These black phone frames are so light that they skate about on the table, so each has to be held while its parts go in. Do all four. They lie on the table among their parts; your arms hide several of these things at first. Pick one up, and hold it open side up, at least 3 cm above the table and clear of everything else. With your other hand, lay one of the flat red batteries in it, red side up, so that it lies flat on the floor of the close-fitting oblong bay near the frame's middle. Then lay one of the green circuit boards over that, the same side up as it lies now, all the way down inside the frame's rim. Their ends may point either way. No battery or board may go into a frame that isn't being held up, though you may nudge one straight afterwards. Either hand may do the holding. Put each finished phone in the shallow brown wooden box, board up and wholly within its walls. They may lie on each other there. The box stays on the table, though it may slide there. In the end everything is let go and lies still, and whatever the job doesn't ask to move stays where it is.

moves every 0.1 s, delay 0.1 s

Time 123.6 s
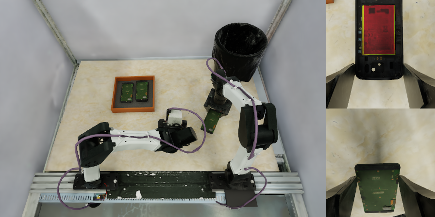C561 R552722364509598517591499458063 L503722340505559580600500494070

R419467514499473501490
R421468511499475500490
R423470509500477500490
R429478503499484500490
R435485499499490500490
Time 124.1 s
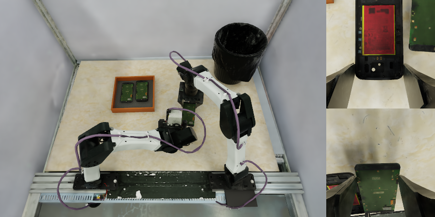C561 R520716372503598520599499489063 L503722340505559580600500494070

R451493496498496500490
R464498496
R480497496
R489495498
R492489500502501502490
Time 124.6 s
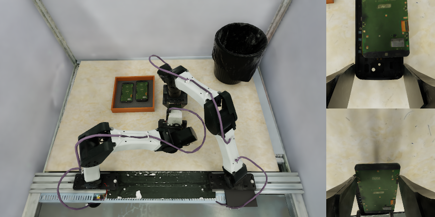C561 R505720371504599517600497496063 L503722340505559580600500494070

R492487500503501502490
R493487499502500502490
R493487499502500502490
R492487499502500503490
R492487499502500503490
R493487499
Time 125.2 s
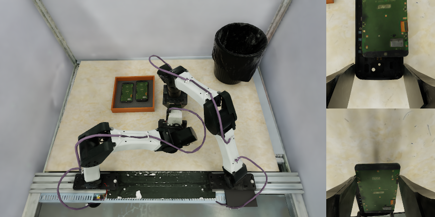C561 R505720372505598517600496495063 L503722340505559580600500494070

R494487499
R495488501
R497488502
R498490501
R499493500
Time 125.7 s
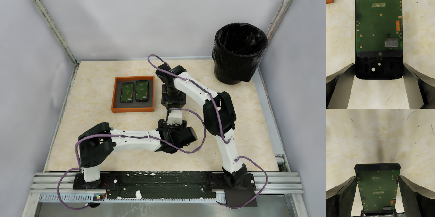C561 R503719372503598518600498495063 L503722340505559580600500494070

R500494499
R500495499
R499497499
hold
hold
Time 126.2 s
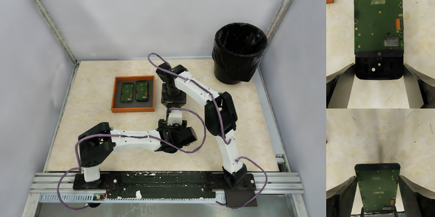C561 R503717372502598519600499495063 L503722340505559580600500494070

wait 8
R501502497
R500502494
R500503489
R501504484499501500490
R501505482
R501504488
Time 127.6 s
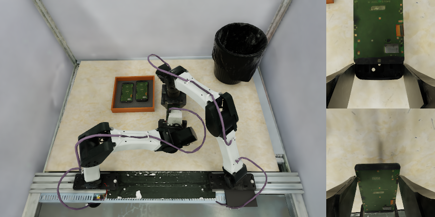C561 R503716369502598518600499495063 L503722340505559580600500494071

R499506492
R499509494
R500512492
R500512493
R499511495
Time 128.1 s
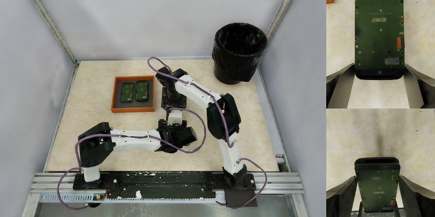C561 R503717365502598518600499494063 L503722340505559580600500494071

R499508497
R499507498
R500506498
R500505498
R501505498
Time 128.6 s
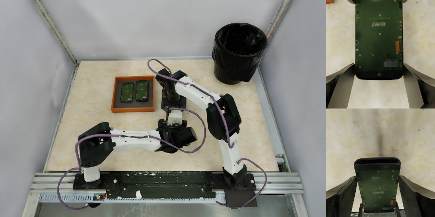C561 R503719365502598518600499494063 L503722340505559580600500494071

R501505498
R501504498
R500503500
hold
hold
